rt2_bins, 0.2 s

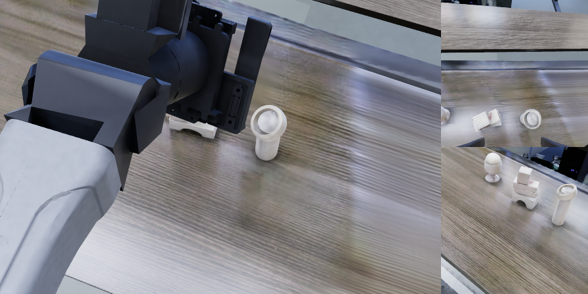R 318 -13 192, 68 -15 -71, -7 -99 13, 74. Camera 61 -123 741, 34 13 -93, 36 -93 0

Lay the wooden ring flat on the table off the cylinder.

0 123 118 103 109 136 116 0
